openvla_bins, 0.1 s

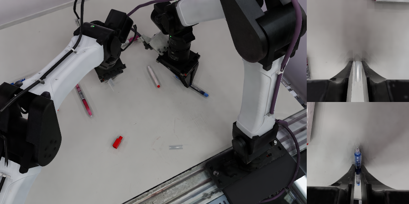R 97 -62 852, 2 50 87, 63 -68 38, 9. L -135 -77 856, -25 7 96, 86 -44 26, 14. Camera 718, 0 -50 -86

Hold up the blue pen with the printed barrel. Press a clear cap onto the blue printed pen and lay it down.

128 128 128 128 128 128 0 128 128 128 128 128 128 0
